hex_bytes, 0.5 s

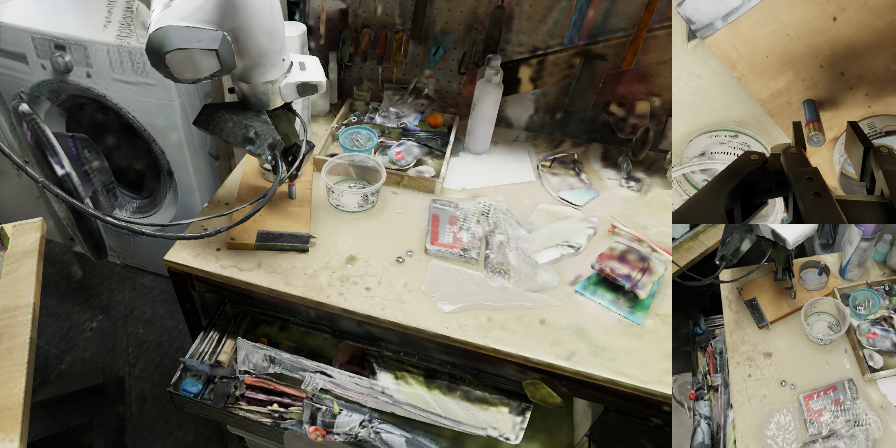R -84 529 697, 9 98 17, -82 -2 57, 32. Camera 617, 1 68 73, 100 -1 0

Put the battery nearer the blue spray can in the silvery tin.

7FA7FC8A8800800800A3E
